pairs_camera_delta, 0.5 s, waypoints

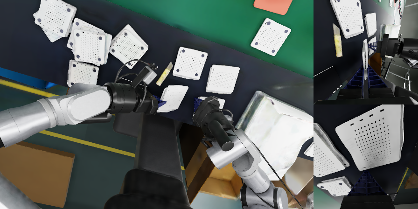R 156 -20 838, -13 -51 85, -44 80 41, 0. L 23 -13 742, 73 -2 68, 57 57 -59, 11. Camera 767, 0 46 -89

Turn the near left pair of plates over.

R: position x=+0 y=+0 z=+0 | L: position x=+24 y=+0 z=+29 rotation rx=-2.2 ry=+4.6 rz=+2.0 grip=-11
